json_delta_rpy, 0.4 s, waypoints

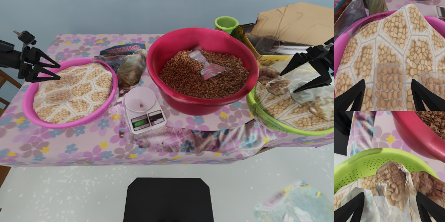R 533 -389 197, -6 46 -89, 97 24 6, 70. L 598 432 169, 26 -65 -71, -92 -39 1, 63. Base. Camera 219 24 529, 51 -1 -86, 0 -100 1

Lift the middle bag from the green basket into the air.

{"right": {"position": {"x": 5.0, "y": -0.1, "z": -13.7}, "rotation": {"roll": -0.5, "pitch": 1.2, "yaw": 0.6}, "grip": 0.71}, "left": {"position": {"x": -10.0, "y": -7.4, "z": 30.4}, "rotation": {"roll": 1.9, "pitch": 0.5, "yaw": -0.8}, "grip": 0.64}, "base": {"forward": 0.0, "left": 0.0, "turn_left": 0.1}}
